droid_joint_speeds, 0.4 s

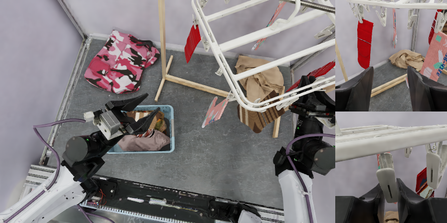R joints -14 78 51 57 -17 9, 432 -348 407, 87 10 48, 11 -99 0, 16. L joints -34 59 44 33 5 -1, 302 76 382, 73 -61 31, -65 -76 0, 48. Camera 149 0 858, 28 5 -96, 17 -99 0

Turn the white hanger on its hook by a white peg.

[-0.22, 0.57, 0.48, 0.29, -0.44, 0.41, 0.82, 0.00, 0.00, 0.00, 0.00, 0.00, 0.00, 0.44]
